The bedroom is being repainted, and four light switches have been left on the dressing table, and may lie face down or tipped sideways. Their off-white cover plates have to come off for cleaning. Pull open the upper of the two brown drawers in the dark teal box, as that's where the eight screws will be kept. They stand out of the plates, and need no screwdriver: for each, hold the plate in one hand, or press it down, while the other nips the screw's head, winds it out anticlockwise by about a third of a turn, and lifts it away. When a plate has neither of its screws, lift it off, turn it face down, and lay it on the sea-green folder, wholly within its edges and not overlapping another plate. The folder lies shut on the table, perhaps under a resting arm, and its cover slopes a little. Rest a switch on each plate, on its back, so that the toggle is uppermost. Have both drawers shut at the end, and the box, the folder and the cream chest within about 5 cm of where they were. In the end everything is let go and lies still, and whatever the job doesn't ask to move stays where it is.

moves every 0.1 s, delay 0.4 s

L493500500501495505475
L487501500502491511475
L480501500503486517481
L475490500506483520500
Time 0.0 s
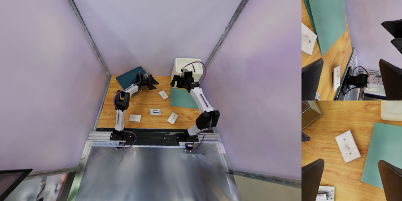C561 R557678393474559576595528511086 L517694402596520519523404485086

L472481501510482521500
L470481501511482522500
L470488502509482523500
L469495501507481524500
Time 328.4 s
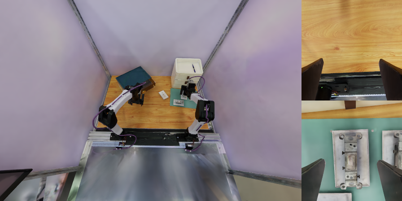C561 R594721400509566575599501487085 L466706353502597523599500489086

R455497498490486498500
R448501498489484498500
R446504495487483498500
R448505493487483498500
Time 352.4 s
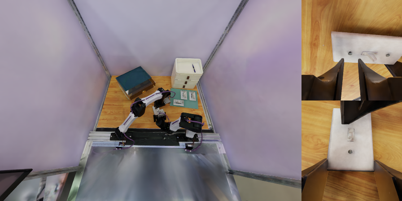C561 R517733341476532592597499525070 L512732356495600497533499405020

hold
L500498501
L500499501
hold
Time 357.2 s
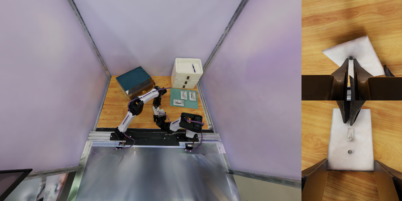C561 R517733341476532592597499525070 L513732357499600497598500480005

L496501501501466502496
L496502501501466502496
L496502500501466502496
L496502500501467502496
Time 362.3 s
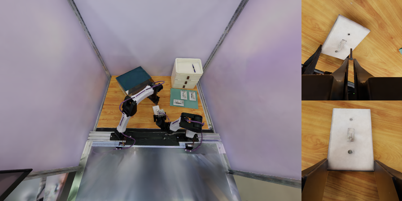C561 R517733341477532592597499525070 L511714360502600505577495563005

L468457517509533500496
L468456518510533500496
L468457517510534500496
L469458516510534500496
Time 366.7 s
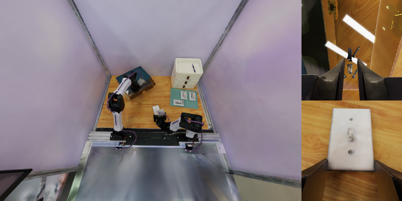C561 R517733341476532592597499525070 L462712393528594519558499419018

L501497501
hold
hold
L500491501
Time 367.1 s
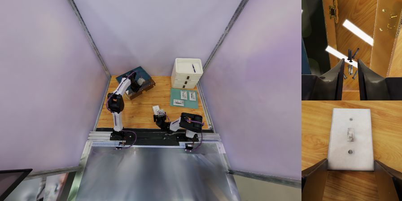C561 R517733341476532592597499525070 L463710394532593521557499418018

L500483501
L500468500
L499461497498501502500
L498462493495501504500
L498472490491501506500
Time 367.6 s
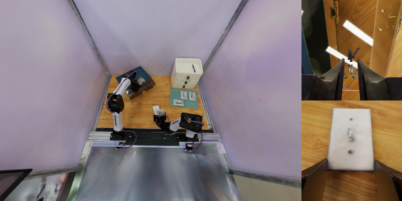C561 R517733341476532592597499525070 L463708395532592523557500418018

L498487486491501506500
L497494483494501506500
L498498480497501506500
L501492484502501504500
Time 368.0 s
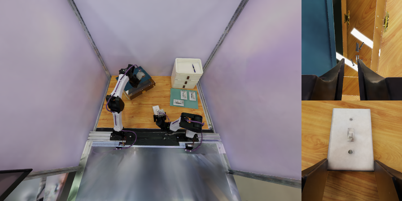C561 R517733341476532592597499525070 L464687398535588532557507418018

L509482482505501504500
L516476482507500503500
L526487479504500504500
L531502475499499505500
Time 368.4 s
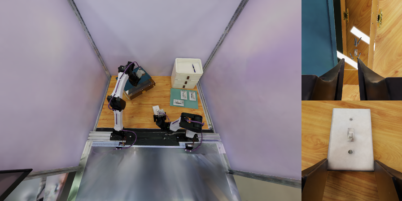C561 R517733341476532592597499525070 L464684394533590528556505417018

L530514474495497506500
L527522476489496509500
L524525477485495512500
L522531476488495511500
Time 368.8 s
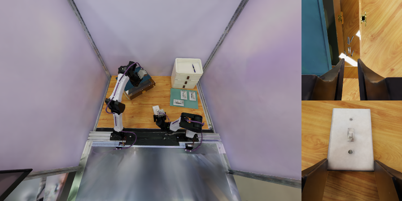C561 R517733341476532592597499525070 L472676387535588533551511415018

L522542474489495511500
L513543475491495510500
L515531481493496510500
L518523486493496511500
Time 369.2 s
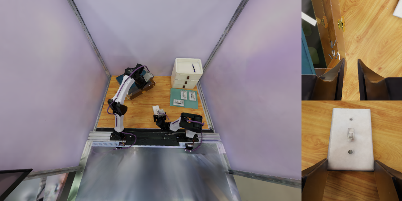C561 R517733341476532592597499525070 L483677380532591527549509413018

L514519488492496511500
L516531484490497513500
L514543478489497514500
L513546475490497515500
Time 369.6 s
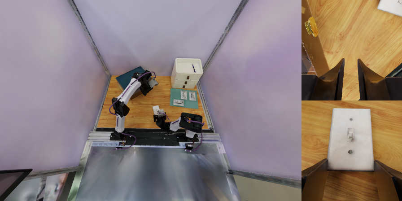C561 R517733341476532592597499525070 L487689371524596516548502412018

L516548473491497514500
L519548476494497512500
L521550479495497512500
L514542487497497510500
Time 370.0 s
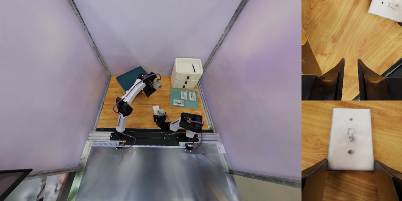C561 R517733341476532592597499525070 L495694365518598509547500412018

L515541487497497510500
L515543485497497510500
L518548481497497511500
L512544484497498511500
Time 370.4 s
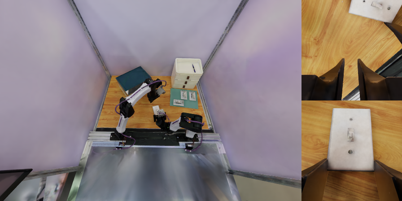C561 R517733341476532592597499525070 L502702357513599504545497411018

L513544483497498511500
L511541485498497511500
L510541486498497511500
L508541486498497511500
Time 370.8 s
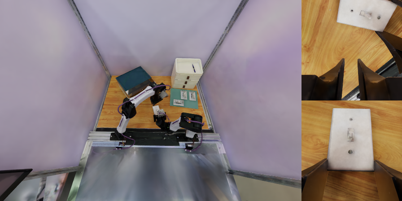C561 R517733341476532592597499525070 L508710352510599502544497410018

L505537487498498511500
L502533490498498510500
L499531493499497510500
L498529494499497509500
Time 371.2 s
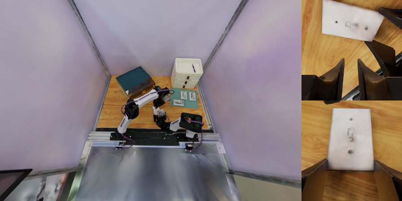C561 R517733341476532592597499525070 L513715348508600500544497410018

L498528494500498509500
L498527493499498509500
L497528492499498509500
L497530490498499509500
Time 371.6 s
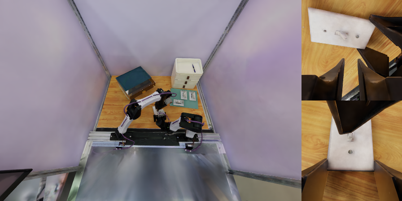C561 R517733341476532592597499525070 L516720345506600499544496410018

L497528490498499509500
L496525489498499509500
L495524489497499509500
L494523489497499509500
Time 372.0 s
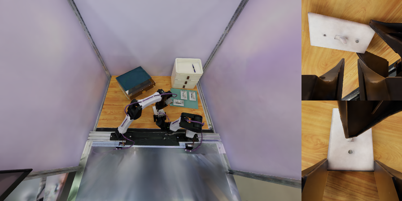C561 R517733341476532592597499525070 L517721346506600501545498411018

L494521489497499509500
L494521489497499509500
L494519490497500508500
L492512494498500506500
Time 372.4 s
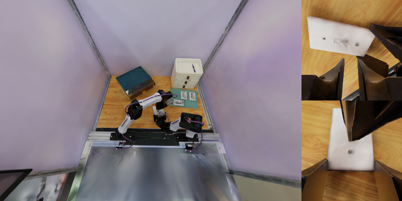C561 R517733341476532592597499525070 L518722346505600501545499411018

L491504501500499504500
L494498505
L496497506
L497497505
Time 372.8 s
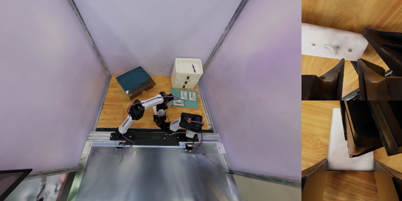C561 R517733341476532592597499525070 L519728341500600498544498410018

L498497505
L500497503
L501497502
L502497500
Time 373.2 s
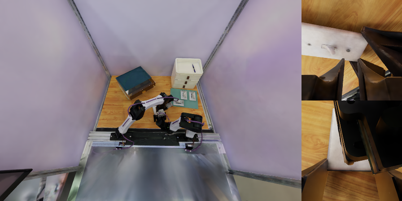C561 R517733341476532592597499525070 L517729342498600498545499411018

L502497500
L502497500
L502498500
L502498500
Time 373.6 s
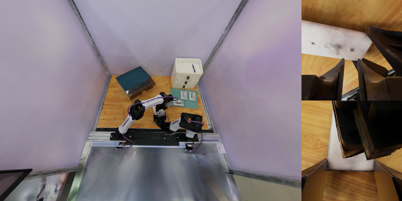C561 R517733341476532592597499525070 L517729342497600498545500411018

L502498500
L502498500
L502498500
L502498500
L501502501
L501506501
L500507501
L499509500
L498512500
L498511500
L499508501
L500506501
L499505501
L498505500
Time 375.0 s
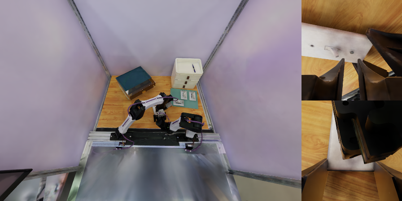C561 R517733341476532592597499525070 L516730342497600498545500411018

L498504500
L499503501
L500503501
L500504501
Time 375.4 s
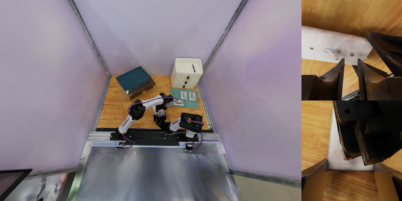C561 R517733341476532592597499525070 L517731343498600499545500411018

L500505501
L500504501
L500504501
L500504500
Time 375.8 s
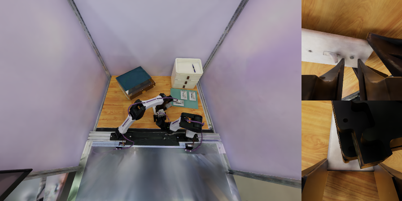C561 R517733341476532592597499525070 L516732342497600498545500411018

L500504501
L500504501
L500504501
L500504500
L500504500
L500504501
L500504501
L500504501
L500504500
L500503500
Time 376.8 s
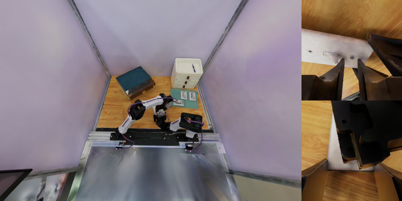C561 R517733341476532592597499525070 L516732342498600499545500411018

L500503500500500500482
L500503500500500500482
L499504501500500501489
L499504502
L499503501
L499503501
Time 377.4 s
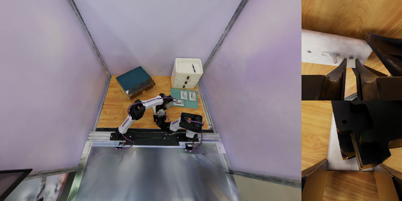C561 R517733341476532592597499525070 L517732342499600498545499411008

L499503502500491501496
L498503502500483501496
L498502502500475501496
L498502502500470501496
L498502502500468501496
L498502502500467501496
L497502502501466501496
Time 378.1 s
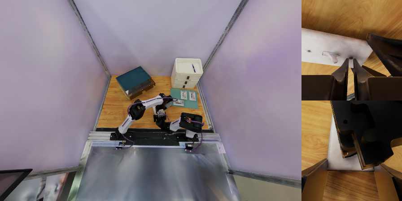C561 R517733341476532592597499525070 L517732342499600498552499415005

L497501502501466502496
L497501502501466502496
L497501502501466502496
L497501502501465502496
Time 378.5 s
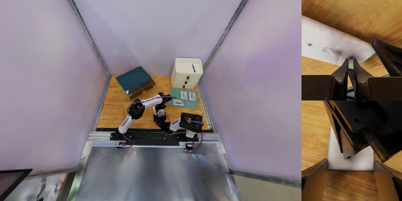C561 R517733341476532592597499525070 L517732342500600497573498431005

L497501502501465502496
L497501502501465502496
L497501502501466502496
L496501503502466502496
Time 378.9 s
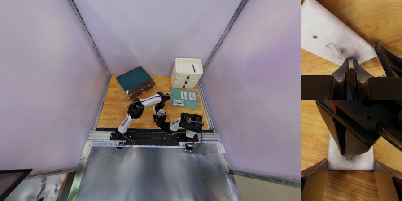C561 R517733341476532592597499525070 L517732342500600497588499452005

L496501503502466502496
L496501503502465502496
L496501502501465503496
L496501502501465503496
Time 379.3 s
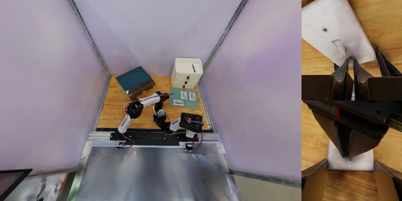C561 R517733341476532592597499525070 L517732342501600496598499482005

L496501502501465503496
L496501502501465503496
L496501502501465503496
L496501502501465503496
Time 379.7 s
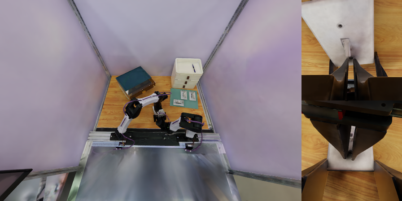C561 R517733341476532592597499525070 L517732342502600497600499507005

L496502502501465503496
L496502501501465503496
L495502501501465504496
L495503501501464504496
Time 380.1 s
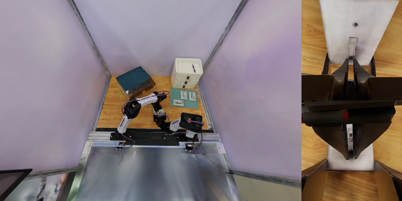C561 R517733341476532592597499525070 L517732343502600497592499538005

L495503501500464504496
L495503501500464504496
L495503501500465504496
L495502501501473504496
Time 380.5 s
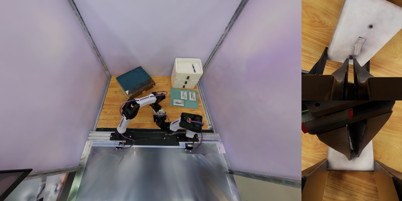C561 R517733341476532592597499525070 L516732343503600498578499563005

L496499501501481504496
L496496501502488504496
L496493501502492504496
L496488501502494504496
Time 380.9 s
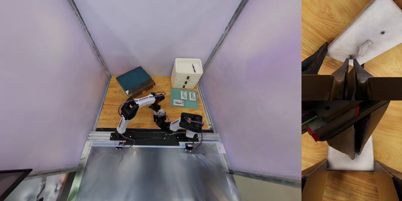C561 R517733341476532592597499525070 L516732343503600497557501582005

L496483501502495503496
L496476501502496503496
L497468502503497503496
L497469502503497503496
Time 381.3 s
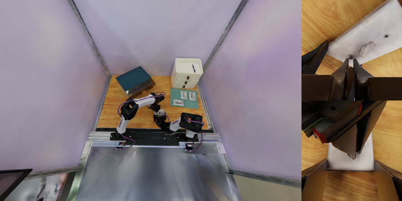C561 R517733341476532592597499525070 L516732343503600497552502586005

L497473501503497502496
L497479500503497502496
L498481501503497501496
L498481501503497501496
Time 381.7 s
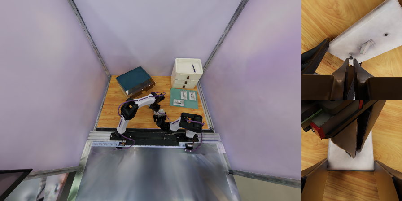C561 R517733341476532592597499525069 L516729343501600496551502586005

L498481501503498501496
L498482501503498501496
L498484501503499501496
L499488499
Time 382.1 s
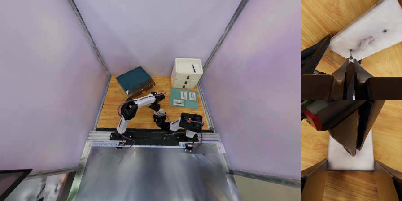C561 R517733341476532592597499525069 L516728343501600496550503586005

L499493496
L500499496
L501502496
L502503497
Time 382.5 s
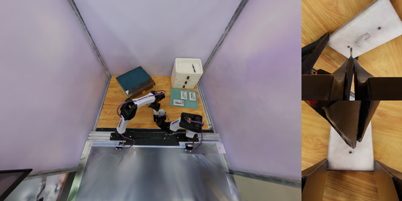C561 R517733341476532592597499525069 L515724345500600501548500588005

L502503498
L502502498
L502502498
L502502498
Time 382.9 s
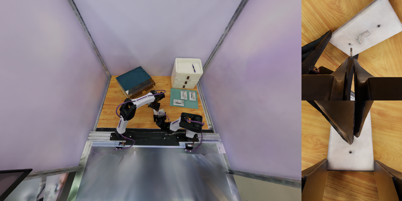C561 R517733341476532592597499525069 L515723344499600500548500588005

L502502498
L502503499
L501503499
L501503500
L501503500
L500503500
L500503500
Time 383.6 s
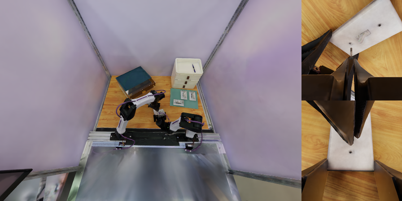C561 R517733341476532592597499525069 L515723344500600500548500588005

L500503500
L499502499
L499502499
L499494499501505501496
L499486500502509501496
L495475504504516500496
L490465509505522500496
L479464515507526501496
L471462518508528502496
L463463524509528503496
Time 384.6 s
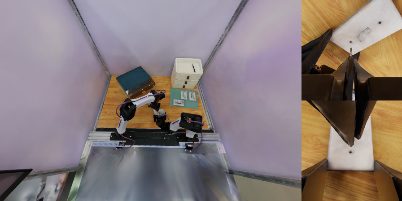C561 R517733341476532592597499525069 L516722344500600500552500586005

L461460526510528502496
L461458527511529501496
L461458526511530501496
L461459526511530501496
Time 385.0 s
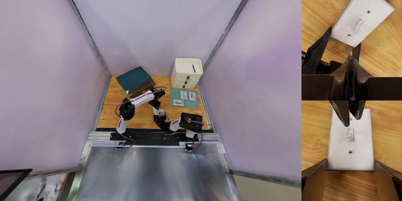C561 R517733341476532592597499525069 L513715346502600503570497571005

L462460526512530501496
L462461525512531501496
L462461525512531501496
L463459525512531501496
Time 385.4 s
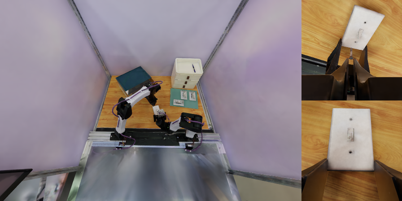C561 R517733341476532592597499525069 L503706354504600508588493547005

L463460525511530501496
L464460523511530500496
L464462522510531500496
L465465521509531500496
